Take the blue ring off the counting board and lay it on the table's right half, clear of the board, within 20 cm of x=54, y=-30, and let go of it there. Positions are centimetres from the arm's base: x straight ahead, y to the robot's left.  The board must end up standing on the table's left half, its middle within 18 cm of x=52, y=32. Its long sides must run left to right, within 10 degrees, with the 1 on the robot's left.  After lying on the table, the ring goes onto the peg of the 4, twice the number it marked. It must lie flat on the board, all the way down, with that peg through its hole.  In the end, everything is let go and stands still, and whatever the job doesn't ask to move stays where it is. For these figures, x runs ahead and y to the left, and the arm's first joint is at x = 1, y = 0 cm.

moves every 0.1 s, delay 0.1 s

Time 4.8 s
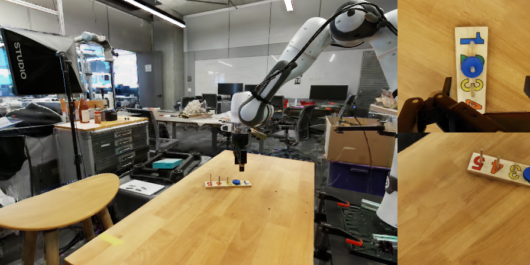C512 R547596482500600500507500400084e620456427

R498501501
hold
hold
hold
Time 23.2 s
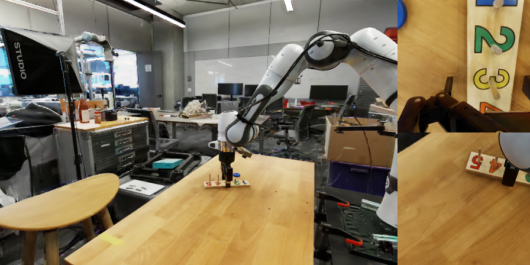C512 R533617485500600501509501400081e606474436

R501499500500499500460
R501499500499500500460
R501499500499500500460
R501499500499500500460
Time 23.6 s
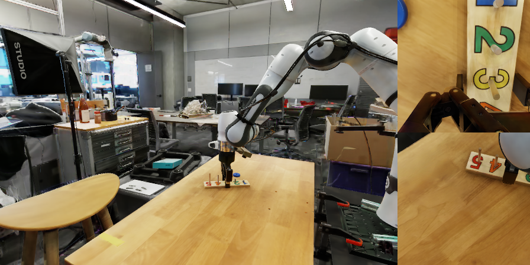C512 R533617485500600501509501400055e606474436

R501500499499500500460
R500500499499500500460
R500500498499500500460
R500500498
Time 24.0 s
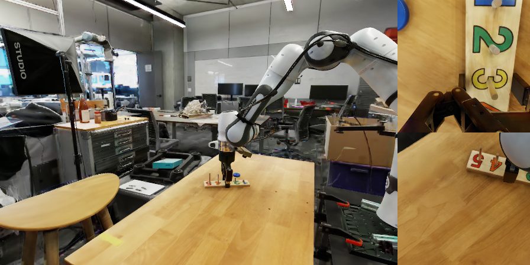C512 R533617485500600501509501400055e606474436

R500500498
R500500498
R500500498
R499489498
R499478498
R498468493500508500490
R498460488500515500490
R497465478500522500490
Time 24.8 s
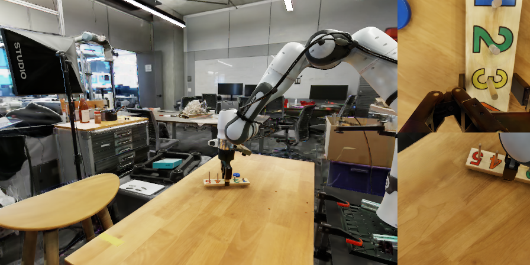C512 R532613485500600500505500400055e607472434

R498473468500526500490
R500484462500528499490
R502490460501529499490
R502493461501530499490
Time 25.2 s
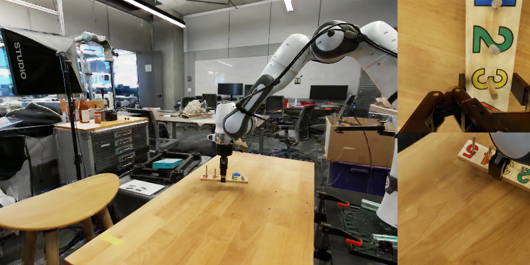C512 R529608476500600499480499402055e607468429

R502493463502530499490
R501492466502530500490
R500491467502530500490
R500491467502530501490
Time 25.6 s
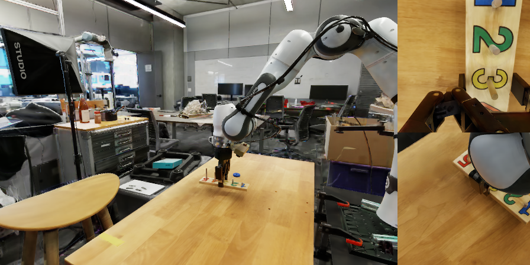C512 R527608465502600498454499411055e605467423

R500491468502530501490
R500492467503530501490
R499492468503530501490
R499492467503530501490
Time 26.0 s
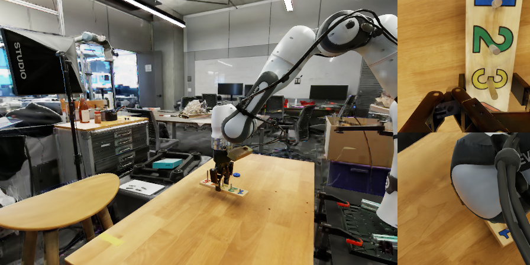C512 R525608455502600498431500428055e604465417

R499492467502530502490
R499491468502530502490
R499491469502530502490
R499491469502530502490
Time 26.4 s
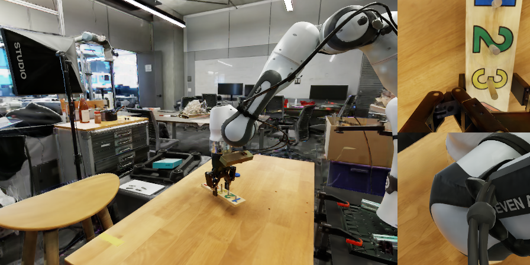C512 R523608444502600498414501449055e603464411

R499491468502530502490
R499492468502530501490
R498492468502530501490
R498492469502530501490
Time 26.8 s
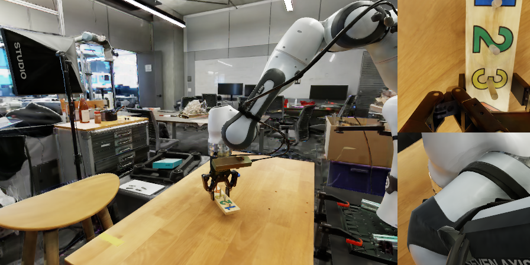C512 R521608434502600498403502475055e602464405

R498492469502530501490
R499492469502530501490
R499493469502530501490
R499493469502530501490
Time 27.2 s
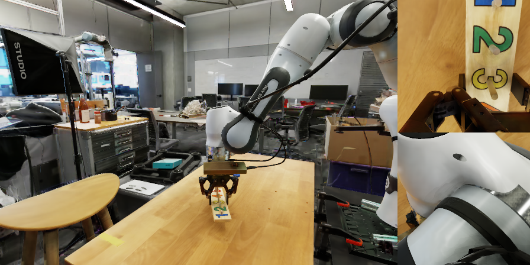C512 R519607423502600499400502502055e601464399

R499493469501530501490
R499498470501530501490
R499502473501530501490
R501503483501522501490
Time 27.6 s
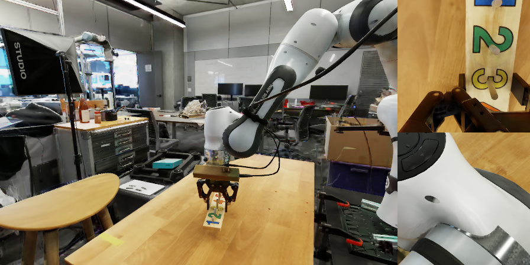C512 R517607413501600498405502530055e601464394

R501509491502518501490
R501514498502515501490
R500516501502514501490
R499516503502510502490
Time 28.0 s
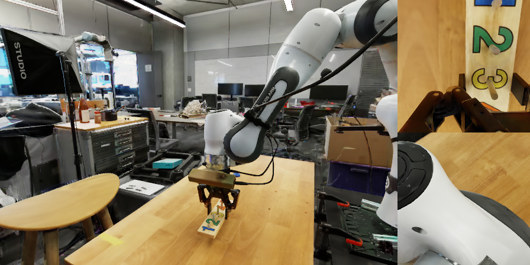C512 R518610409502600498410503543055e600465391

R497513503502507502490
R496511503502505502490
R495507502502505502490
R494506502502504502490
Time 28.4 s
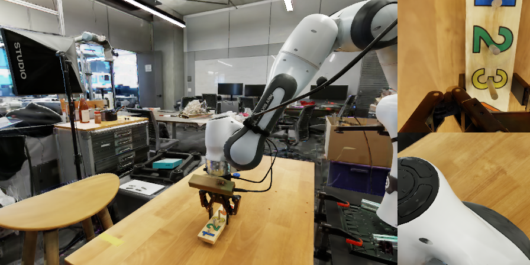C512 R519615410503600498411503546055e598467390

R494506501502504503490
R494506501502503503490
R494506501501503502490
R494504501501503502490
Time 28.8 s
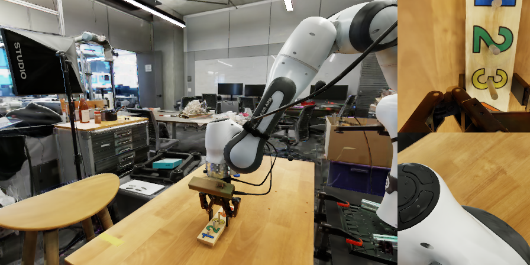C512 R519616410502600499411503546055e598469390

R494502500501503502490
R494501500501503502490
R494500500501503503490
R494500500501503503490
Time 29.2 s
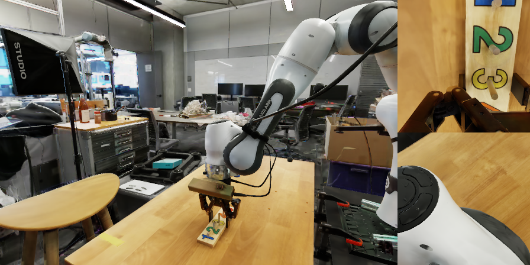C512 R518617410502600499412502547055e597469390

R496500500501502502490
hold
hold
hold
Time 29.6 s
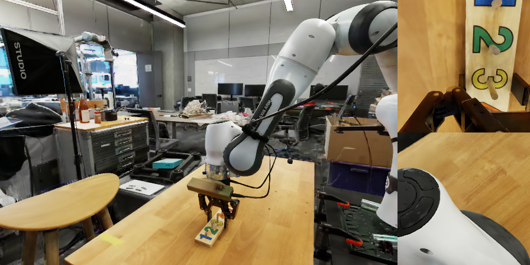C512 R517617409500600499413501548055e597469389

R500499502
R501499502
R501499502
hold
hold
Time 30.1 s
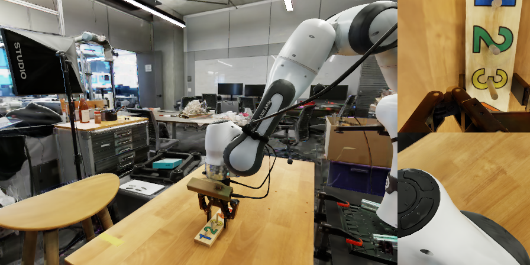C512 R517617410500600500413500549055e597469389

hold
hold
R501500500500500500529
R501500500500500500529
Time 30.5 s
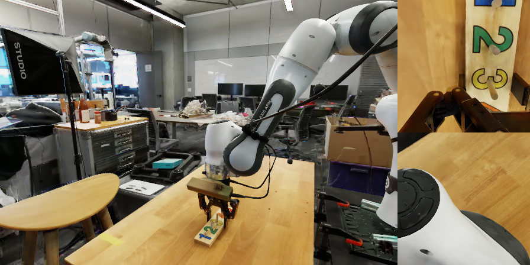C512 R517617410500600500413500549055e597469389

R501500500500500500529
R501500500500500500522
R501500500500500500513
hold
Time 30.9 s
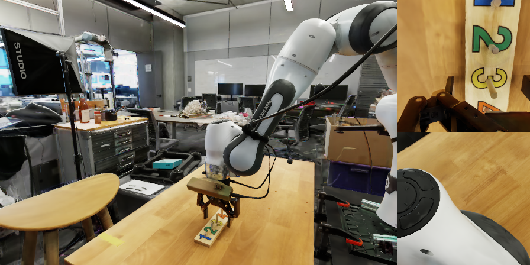C512 R517617410500600500413500549084e597469389

hold
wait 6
R500486500
R500472500
R501454501
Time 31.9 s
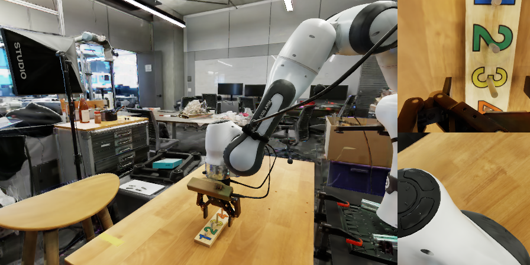C512 R517616411499600501413499549084e598468389

R504440500
R513440514
R520446527
R526464539
